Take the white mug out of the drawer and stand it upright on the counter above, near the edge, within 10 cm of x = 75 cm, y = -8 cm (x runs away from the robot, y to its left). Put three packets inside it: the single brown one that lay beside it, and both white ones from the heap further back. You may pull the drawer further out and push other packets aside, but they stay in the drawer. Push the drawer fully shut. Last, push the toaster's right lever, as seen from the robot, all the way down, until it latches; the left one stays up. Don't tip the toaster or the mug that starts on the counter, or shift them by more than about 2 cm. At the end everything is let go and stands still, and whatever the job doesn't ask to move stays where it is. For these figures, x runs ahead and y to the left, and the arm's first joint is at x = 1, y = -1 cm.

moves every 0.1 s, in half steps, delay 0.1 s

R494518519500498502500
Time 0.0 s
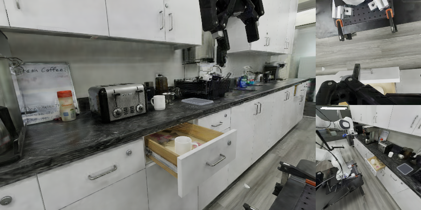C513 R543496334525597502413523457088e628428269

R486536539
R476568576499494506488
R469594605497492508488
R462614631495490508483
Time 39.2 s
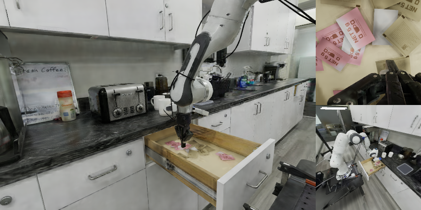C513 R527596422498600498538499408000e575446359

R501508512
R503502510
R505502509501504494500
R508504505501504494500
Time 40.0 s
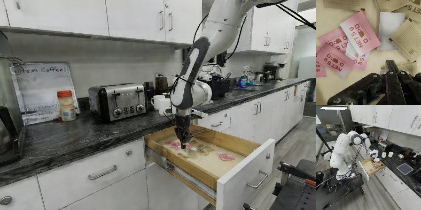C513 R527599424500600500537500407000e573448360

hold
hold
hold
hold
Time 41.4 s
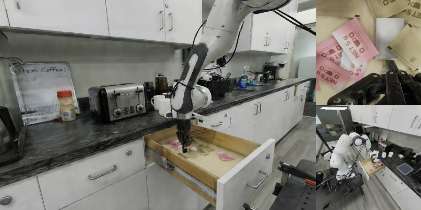C513 R529604424502600497534497406000e572452362

R495508506504500504522
R496504504504500504540
R498506502504500504532
R498508502504500504534
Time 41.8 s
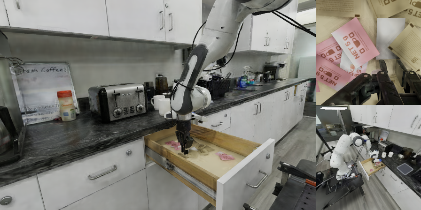C513 R528604424502600497534497406025e572453363

R498506502504500504525
R498506502504500504517
R498504502504500504508
R496502504504500504500
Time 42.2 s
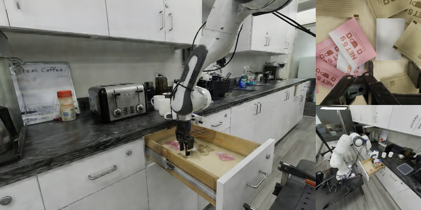C513 R528605424502600497534497406055e572453363

hold
hold
hold
R502500496
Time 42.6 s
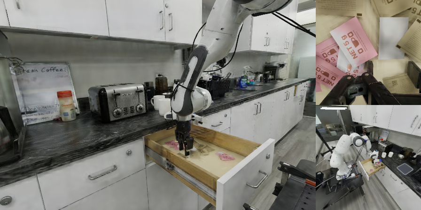C513 R528605425501600499534499406055e572453363

R502500496
R502500496
R506500499
R512498501
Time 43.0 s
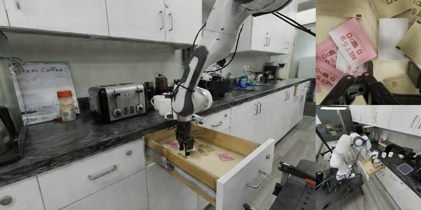C513 R528605425500600499533499406055e572453363

R524498505
R533498508
R541498508498500500495
R546496507498500500495
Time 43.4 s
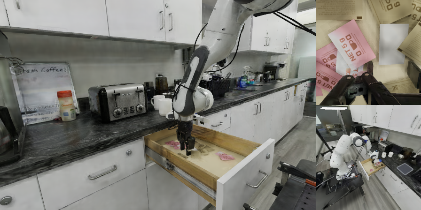C513 R530605426500600500533500406054e573453364

R536502500
R527508495494498497500
R519512488494498497500
R518516482494498497500
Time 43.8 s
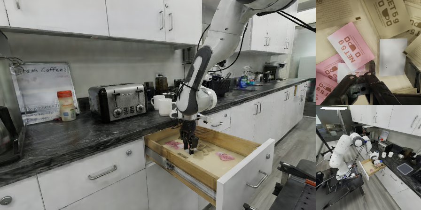C513 R534605427499600500533500405049e575452365

R520518478494498497500
R523518476494498497500
R523518476494498497476
R523518476494498497476
R522518478494498497479
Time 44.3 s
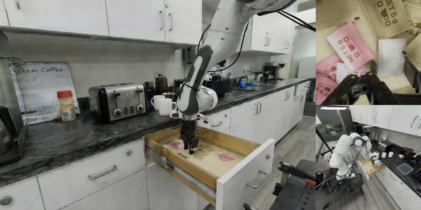C513 R534605427499600500533500405042e575452364

R518520480494498497488
R518520482494498495488
R518520482494498495488
R518520482494498495490
R518520482494498495490
R518520482494498495490
R518520482494498495490
R518520482494498495490
R518520482494498495490
R518520482494498495490
R518520482494498495490
R518520482494498495490
R518520482494498495490
R518520482494498495490
R518510482494498495490
R518498482494498495490
R505484476496498498490
R493472473500498498490
R489438475
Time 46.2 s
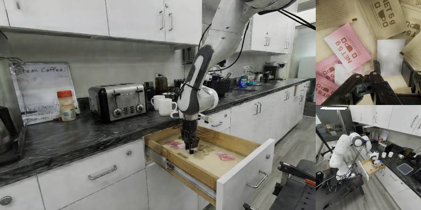C513 R535605426499600500533500405037e576451364

R488404481
R493362491499506506490
R503334494497512512490
R512308499492522523490
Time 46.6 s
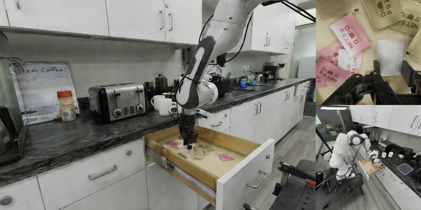C513 R532595426497600501533502406037e578445359

R520294500491526531490
R522288500488528537490
R522288498490528541490
R512294501489530543490
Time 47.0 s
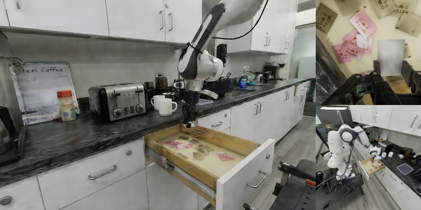C513 R533568430480598500518504402037e590432349

R503298506489530545490
R481316528492534553490
R463334550497536562490
R437370584504538573490
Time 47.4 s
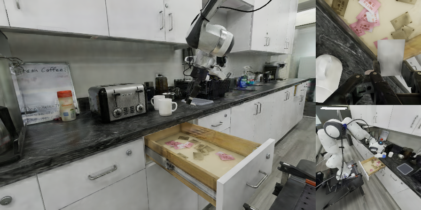C513 R534540435457590504497503400037e597424337

R420400610510540579490
R406432631514540582490
R398456650518542580490
R397492642514532562490
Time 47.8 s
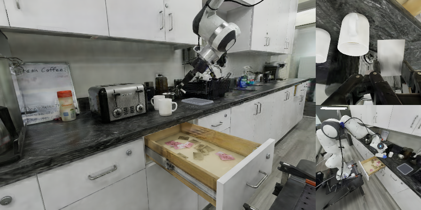C513 R525525449429567522473502404037e599424337

R400516632511522545490
R412528607507512527490
R422528588506506517490
R443514562505504509490
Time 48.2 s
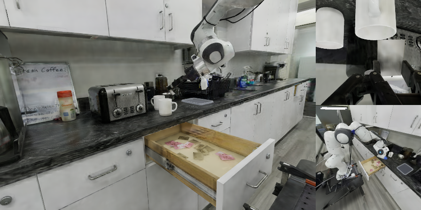C513 R514528463420551533461499408037e598431351

R457498544505502507490
R469486529506502505490
R476478522508500505490
R478478518506500505490
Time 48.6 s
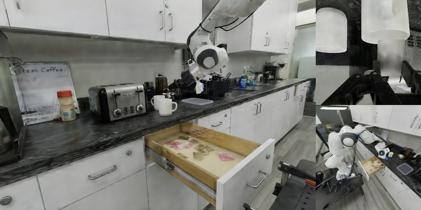C513 R510532468420549534460498408037e597436357

R478480516506500505490
R481486512
R487494507
R493500505
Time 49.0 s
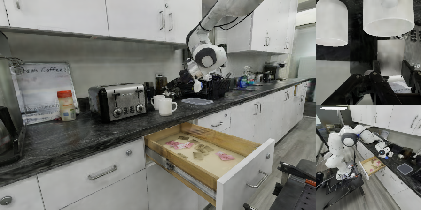C513 R508529469419547535460499408037e597437357

hold
hold
hold
hold
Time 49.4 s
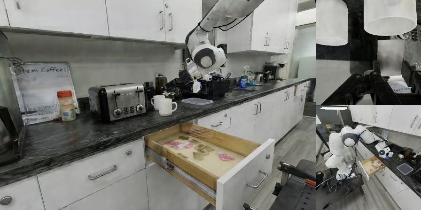C513 R507529470419547535460500408037e596437358

R502498498
R502498498
R502498498
R502498498
R502498498
R502498498
R497512510
R492526521
R492544517
R491558511
R494560499
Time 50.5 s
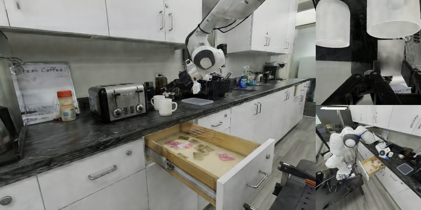C513 R507532471419547535460500408037e596439360

R499554492
R499534494
R498518496
R498508498500500500514
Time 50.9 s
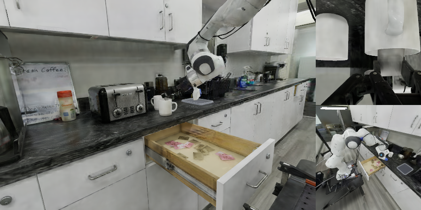C513 R507539470419547535460499408037e596441363

R498502498500500500511
R498502498500500500511
hold
R517484488
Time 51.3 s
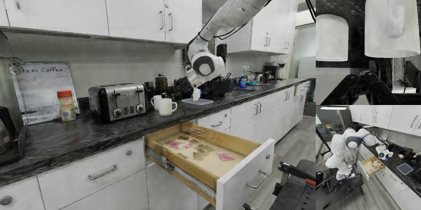C513 R507539470419547535460500408048e596441363

R535464477
R560462446487502491500
R581460414476504479500
R594482367455506465500
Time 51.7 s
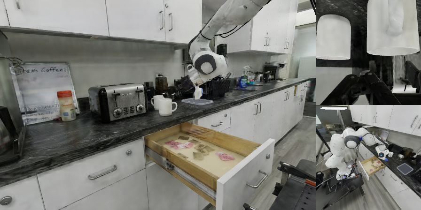C513 R511537469420548535459499409048e597439360

R602500338443508454500
R581506360452508461500
R584518350448512456500
R591530339443514452500
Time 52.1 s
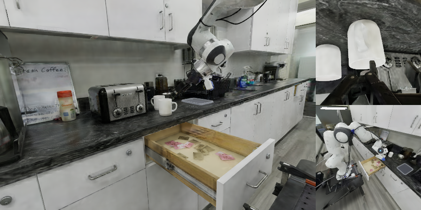C513 R521537453431568524456486411048e597429347

R605544322440516443494
R611548309440520439494
R613550305450524436481
R615552305459526435487
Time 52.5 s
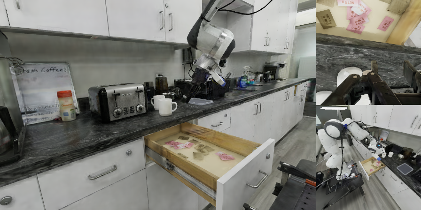C513 R533544433452588507446477419042e597423335

R617554307467528434476
R619556307469528432484
R624556312471530429474
R626554316472530427480
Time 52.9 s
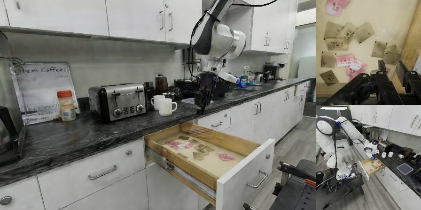C513 R545553408481598495431483429018e597420324

R628552320474526437486
R627548326479520448495
R634544331480512460500
R640538334481508466500
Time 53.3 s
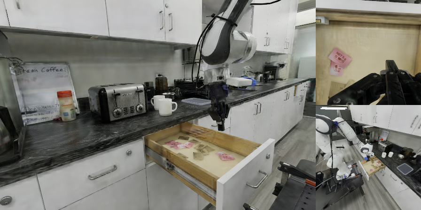C513 R559563383506598482422494438000e597418318

R628540355485506472500
R616544375488504477500
R585566414494504481500
R560590448497504486500
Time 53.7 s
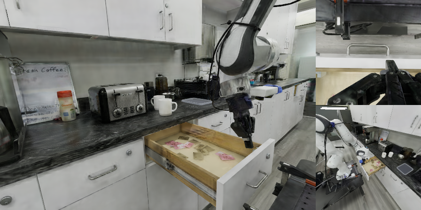C513 R573570364515595474421496439000e598418313

R541592472499504488500
R528590481497504492500
R520566486495506493500
R517542490495506493500
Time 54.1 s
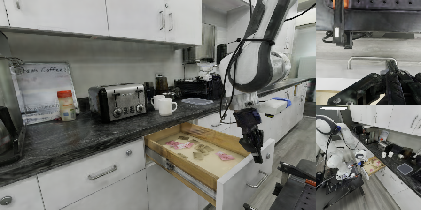C513 R577581360518595475421499439000e596419322

R517520494495506493500
R516508498497504494500
R518504498499504494500
R519504496499504492500
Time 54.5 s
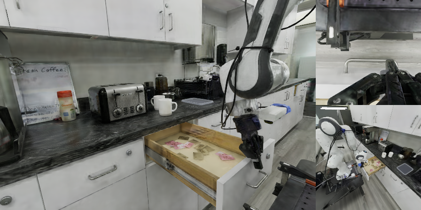C513 R577585360518595473420498439000e596421328

R517504494499504494500
R513502493498502496500
R509500493
R507498495
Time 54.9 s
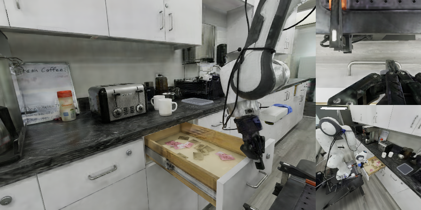C513 R579585360519594473420500441000e596421329

R504498496
R502498496
hold
hold
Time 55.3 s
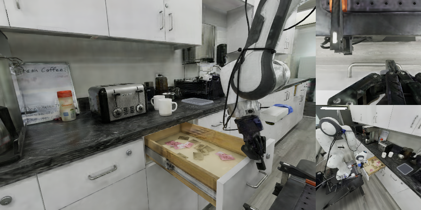C513 R579585359520594473419500441000e596421329

hold
R490500515
R479502530
R465504549504500502500
R451508561506500505500
R431512585515500512500
R407514615526500521500
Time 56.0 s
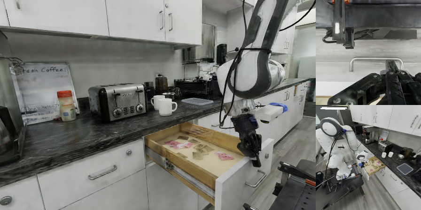C513 R577585363520595474420501440000e596422331

R389516641535500530500
R377518656541500534500
R372518662543500535500
R372518662543502535500
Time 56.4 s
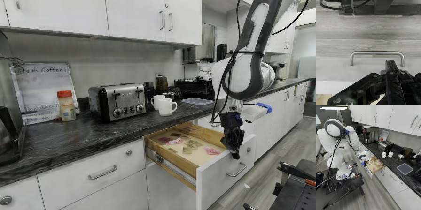C513 R566586379509599489420501440000e594424336

R373520660543502535500
R373520660542500537500
R373520660543500535500
R373520660543498535500
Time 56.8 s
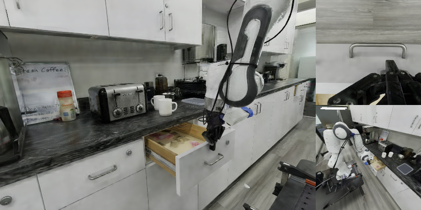C513 R551587399494599510419501441000e590429345

R370520661543498535500
R370518661543498535500
R375518654543498533500
R382518648541500530500
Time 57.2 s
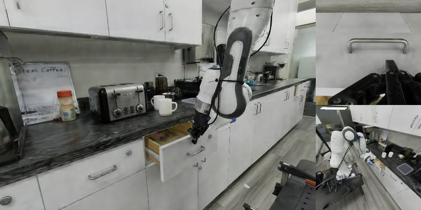C513 R536588419479594528420500441000e580438353

R398516624532500523500
R414514606524500517500
R432508587517500512500
R443500579513500509500
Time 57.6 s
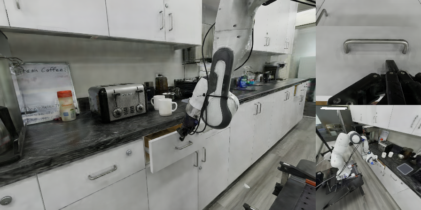C513 R525590433470587539420500440000e572448359

R451496565511502507500
R456496556507502507500
R461496550507502507500
R463496548506502505500
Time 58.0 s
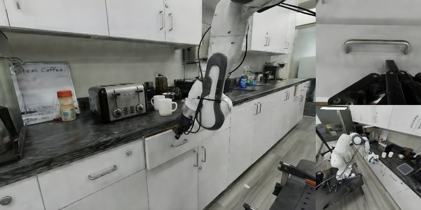C513 R521591439469585542420500440000e570452361

R463496546506502505500
R465496547504502504500
R470496539504502504500
R474496533504502504500
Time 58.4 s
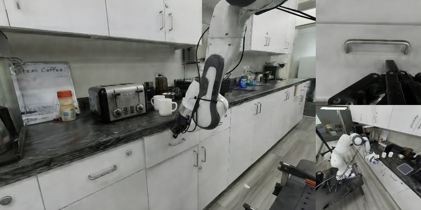C513 R518591442469585542420501440000e569453362

R477496528504502504500
R479496524504502504500
R482496522504502504500
R482496520504502504500
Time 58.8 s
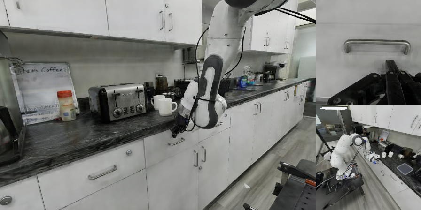C513 R517591443469585542420501440000e569454362

R484496520504502504500
R486494517
R486494517
R486494517
R486494517
R486494517
R486494517
R486494517
R486494517
R486494517
R486494517
R499486494
R511478471
R527458438
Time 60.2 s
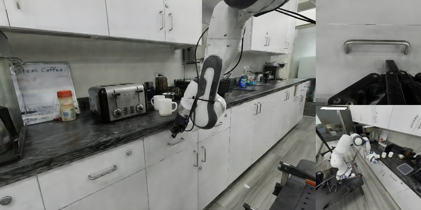C513 R517591444469585543420500440000e569454362

R542442404
R539406396498500498500
R527374400495498493500
R507336414493498491500
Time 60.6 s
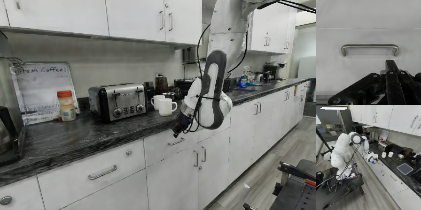C513 R519586436467584543419499441000e570448357

R498314423489500489500
R488304426487500489500
R486304426485500488500
R479314452485500488500
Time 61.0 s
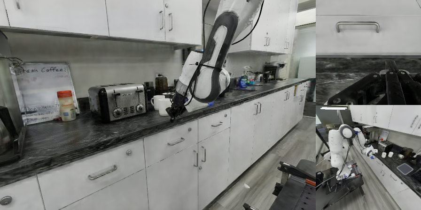C513 R513561430470587539419499441000e580431343

R470328475487498487500
R448358519487494487500
R428382555487492487500
R410412589487492489500
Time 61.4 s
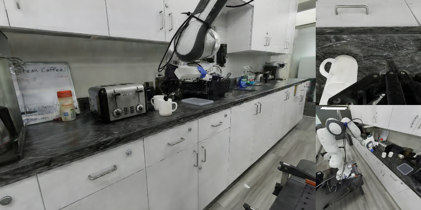C513 R506534428475590535419500442000e589423330

R400434612487492491500
R388454625485492490500
R382466630485492492500
R387484623487492493500
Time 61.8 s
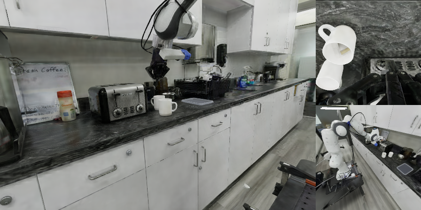C513 R495519443479593530419501441000e585427338

R394496613491492493500
R414514595494494495500
R429524579498494496500
R452524555501494494500
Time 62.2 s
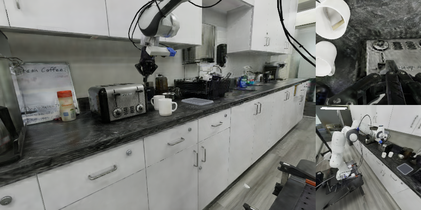C513 R482516457479595525420498441000e576439352

R470516533501494494500
R482508516503494494500
R489502507503494494500
R494502503503494494500
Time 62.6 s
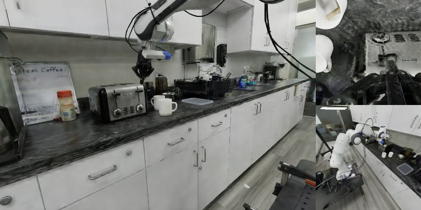C513 R478518462479595524420497441000e572447357

R496504500503494492500
R496506500503494494500
R498506500
R500504502
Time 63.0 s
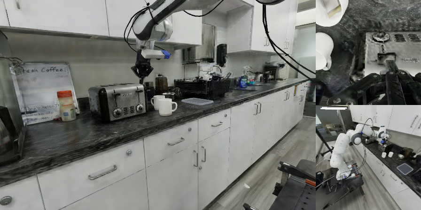C513 R477518462480595524421499439000e571447357

R504502502
hold
hold
hold
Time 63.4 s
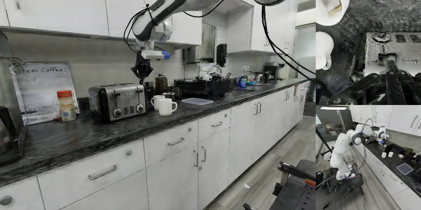C513 R477519463481595525421500438000e570448358

hold
R493516505
R486532515
R484550516
R484564516
R485568512
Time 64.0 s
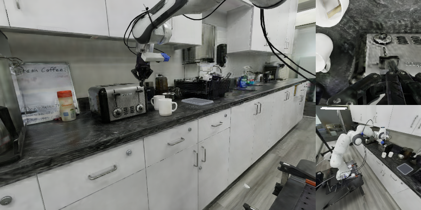C513 R477523463482595524421500438000e569450359

R485564512
R487558511
R489556509
R491562507
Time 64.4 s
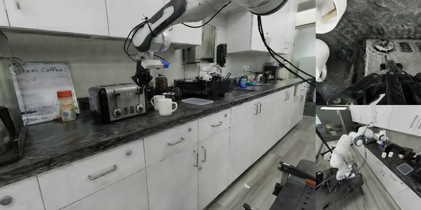C513 R476531464482596523422500438000e568453361

R494570503
R494572503
R494574501
R496572502
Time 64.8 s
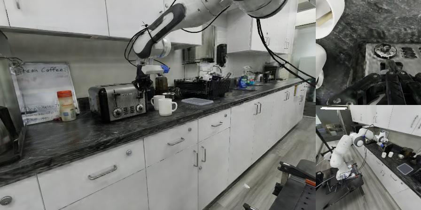C513 R476537464482596523422500438000e567455362

R496574502
R496582500
R496592500
R496598500
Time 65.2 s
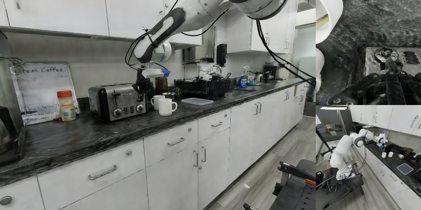C513 R476541464481595523422500437000e567456362

R496602498
R498598498
R498610498
R498610498
